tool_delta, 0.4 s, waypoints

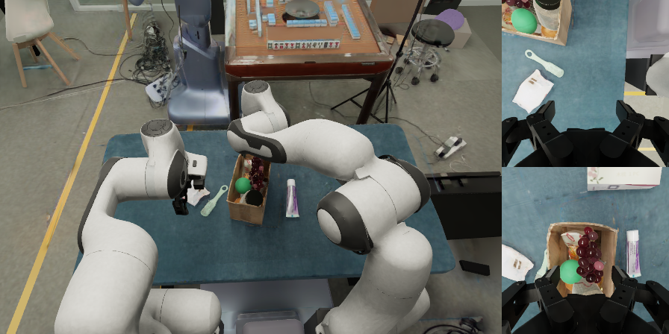R 9 905 671, 0 100 1, 98 0 -18, 72. L -205 832 451, 2 100 -1, 1 -1 -100, 85. Camera 1134, -1 82 57, 100 1 0

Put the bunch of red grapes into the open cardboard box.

R441493450500500500500
